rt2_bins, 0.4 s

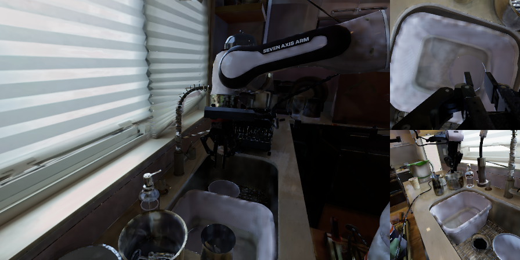R 475 14 220, -8 28 -96, 93 36 2, 22. Camera 311 525 529, 42 -84 -34, -89 -45 1

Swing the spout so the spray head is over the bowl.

0 142 91 136 78 110 140 190
